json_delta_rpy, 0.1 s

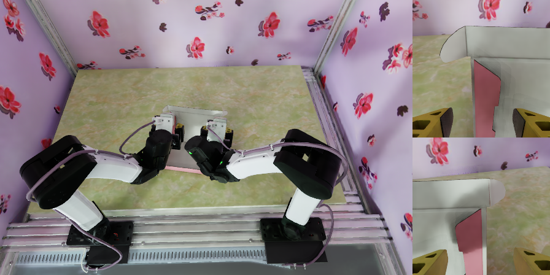R 316 -80 137, 95 -18 -26, -18 -98 1, 52. L 343 88 129, 95 -14 -27, -14 -99 0, 51. Camera -181 -34 848, 54 0 -84, -2 -100 -1

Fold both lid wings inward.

{"right": {"position": {"x": 3.1, "y": -0.7, "z": -1.0}, "rotation": {"roll": 0.0, "pitch": -0.2, "yaw": -0.2}, "grip": 0.57}, "left": {"position": {"x": 2.5, "y": -0.5, "z": -1.3}, "grip": 0.56}}
